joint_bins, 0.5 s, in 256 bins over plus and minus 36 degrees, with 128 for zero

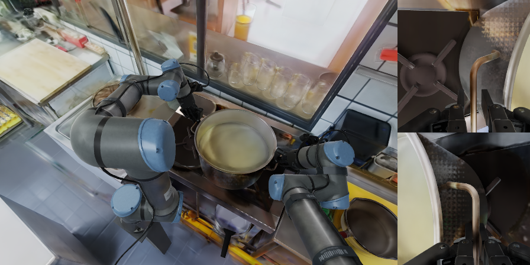R joints -60 -85 -126 -36 106 36, 454 -114 200, 19 42 -89, -1 -90 -43, 9. L joints -63 -91 -112 -79 68 31, 470 292 186, -1 -42 -91, -2 -91 42, 22. Camera -88 -62 1006, 50 31 -81, 53 -85 0

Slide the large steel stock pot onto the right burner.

127 128 126 129 128 127 0 127 129 129 126 128 127 61
